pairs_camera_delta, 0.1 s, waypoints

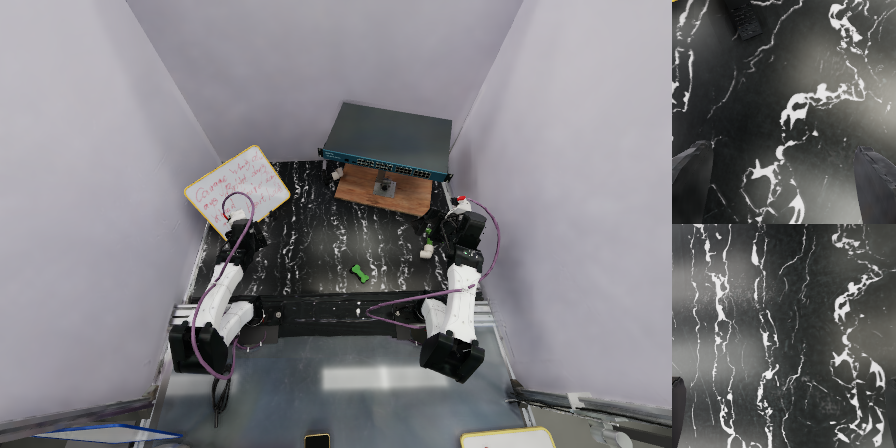R 313 3 865, -22 -50 84, 91 20 36, 90. L -325 68 949, -29 -27 92, 91 -39 17, 62. Camera 965, -1 -49 -87

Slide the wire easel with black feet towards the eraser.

L: position x=-22 y=-15 z=+31 rotation rx=+0.0 ry=-3.4 rz=-8.5 grip=-15
